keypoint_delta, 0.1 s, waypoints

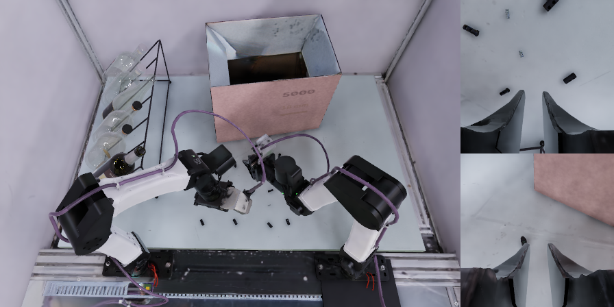R 32 878 499, -64 20 74, 76 0 65, 20. L -79 880 354, 27 96 -4, -32 6 -95, 19. Camera 954, -2 86 51, 100 3 0

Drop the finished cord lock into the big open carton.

R489515498493507489498507497 L508515470429507505459511499
